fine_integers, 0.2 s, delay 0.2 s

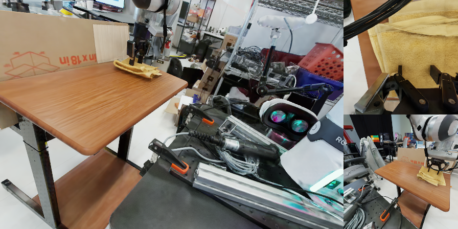R 693 -202 26, 3 3 -100, -7 100 3, 60. Camera 226 427 270, 29 -81 -51, -84 -47 26
69306,-20202,2573,-1015,31120,440,6044

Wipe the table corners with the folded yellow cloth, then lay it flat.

62775,-22558,1943,-1718,31352,301,6121
